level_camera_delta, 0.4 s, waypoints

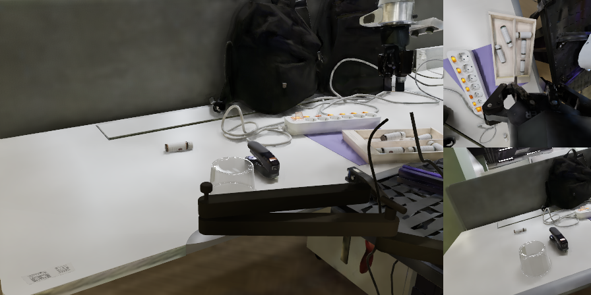R 458 290 1105, 3 97 -25, 10 -25 -96, 62. Camera 471, 0 38 92, 100 0 0

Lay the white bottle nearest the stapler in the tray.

done
